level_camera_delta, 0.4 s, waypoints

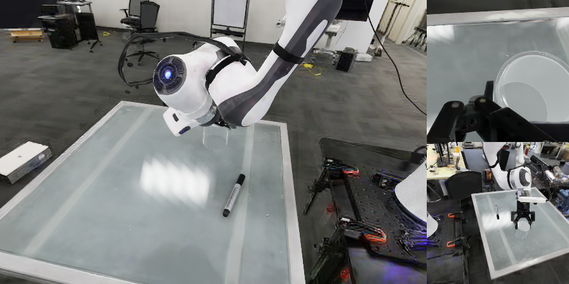R 31 392 623, 29 69 66, 94 -7 -34, 80. Camera 458, 3 59 80, 100 -5 0

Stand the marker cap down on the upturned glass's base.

R498495494499500501508
